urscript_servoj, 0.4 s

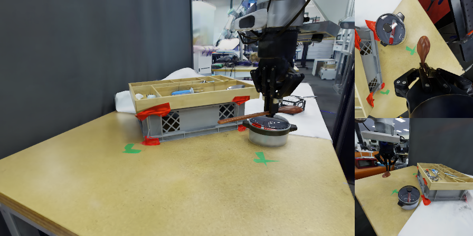R joints -4 4 14 -143 -1 145 -50, 451 87 163, -4 0 -100, -87 50 3, 12. Camera 322 575 315, 61 -71 -35, -77 -64 -4
servoj([-0.0625, 0.0618, 0.2508, -2.5000, -0.0146, 2.5280, -0.8687])
rq_move(220)

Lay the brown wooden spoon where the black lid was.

servoj([-0.0144, 0.0317, 0.2894, -2.6458, -0.0266, 2.6767, -0.7738])
rq_move(255)
